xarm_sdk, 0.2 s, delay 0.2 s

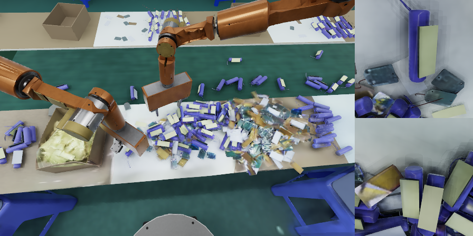R 639 -21 62, 0 0 -100, 36 -93 0, 84. L 507 119 55, 0 0 -100, 64 77 0, 84. Base. Head -6 62. Camera 296 -5 623, 47 -8 -88, -9 -100 4
right.set_servo_cartesian([639.0, -21.4, 61.9, 179.9, 0.0, 21.2])
right.set_gripper_position(849)
left.set_servo_cartesian([506.5, 118.9, 55.4, 179.9, 0.1, 140.3])
left.set_gripper_position(847)
base.move(0.0, 0.0, 0.0)
head.move(-6.0, 61.8)

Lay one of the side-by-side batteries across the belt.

right.set_servo_cartesian([641.9, -21.1, 61.3, 180.0, 0.0, 20.9])
right.set_gripper_position(440)
left.set_servo_cartesian([506.4, 118.9, 54.9, 179.9, 0.1, 140.4])
left.set_gripper_position(446)
head.move(-5.9, 61.8)
